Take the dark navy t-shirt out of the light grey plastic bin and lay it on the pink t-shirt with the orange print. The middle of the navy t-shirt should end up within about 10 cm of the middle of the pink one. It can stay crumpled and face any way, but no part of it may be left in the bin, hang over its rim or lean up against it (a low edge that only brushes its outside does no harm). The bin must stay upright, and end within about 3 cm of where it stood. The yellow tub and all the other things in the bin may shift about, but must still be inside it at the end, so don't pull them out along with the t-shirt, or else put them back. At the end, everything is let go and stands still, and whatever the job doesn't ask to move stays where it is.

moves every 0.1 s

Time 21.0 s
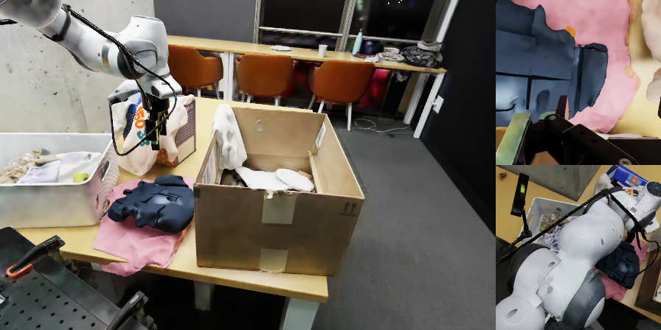C532 R440609449497600503500496600089e397500344

R500476479498499497500
R501489480497499497500
R502495482497499497500
R503498484497499497500
R503498485498499497500
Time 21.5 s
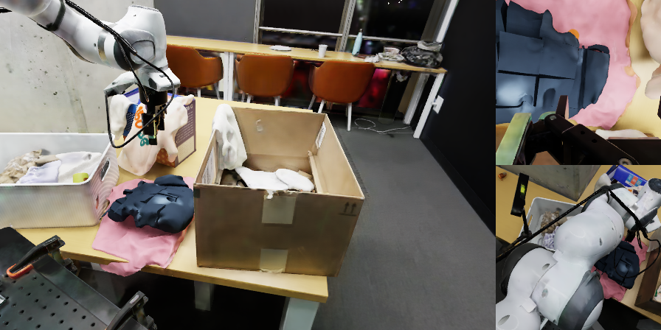C532 R439606447497600503500497600089e397496342

R503497486498499496500
R503497486498499496500
R502497488499499497500
R501498492
R501499495
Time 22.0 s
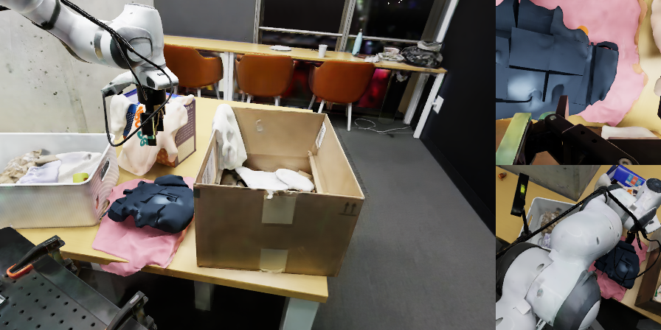C532 R439605444499600501499499600089e395494341

R502501499
R502502501
R501502503
R500502503
R500501503
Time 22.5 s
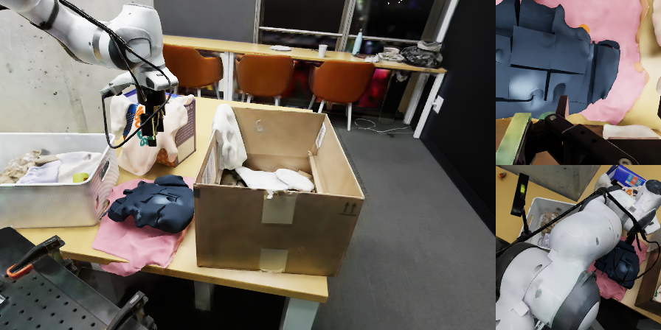C532 R440605443500600501499499600089e395493340

R500501503
R500501502
R501501502
R501501502
R501501502
R501501502
R501501502
R501501502
R501501502
R501501502
R501501502
R501501502
R501501502
R501501502
hold
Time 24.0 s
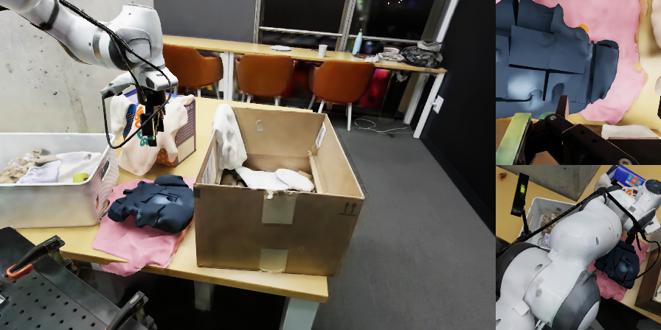C532 R440605444500600502499498600089e395493341

done
